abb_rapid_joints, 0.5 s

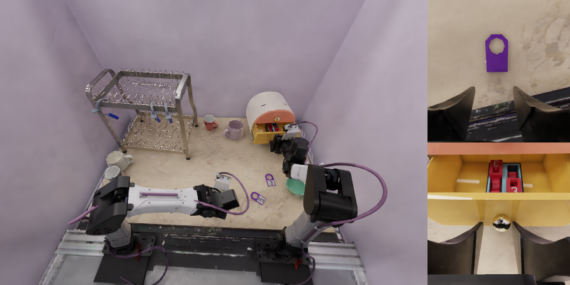R joints -11 98 44 41 -18 -2, 473 -338 130, 96 14 -23, 13 -99 -3, 45. L joints -74 104 70 -40 -25 -54, 147 -35 58, 47 -12 -87, -28 -96 -2, 60. Camera -91 -47 801, 63 4 -78, 4 -100 -1
T_ROB_R: MoveAbsJ [-10.5,98.4,43.7,41.1,-17.9,-2.2], vmax, fine, tool0;
T_ROB_R: g_MoveTo 44.5;
T_ROB_L: MoveAbsJ [-73.7,103.6,70.0,-40.0,-25.2,-53.6], vmax, fine, tool0;
T_ROB_L: g_MoveTo 59.8;

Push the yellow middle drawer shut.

T_ROB_R: MoveAbsJ [-8.5,106.4,55.0,41.8,-14.6,-1.5], vmax, fine, tool0;
T_ROB_R: g_MoveTo 43.9;
T_ROB_L: g_MoveTo 59.6;
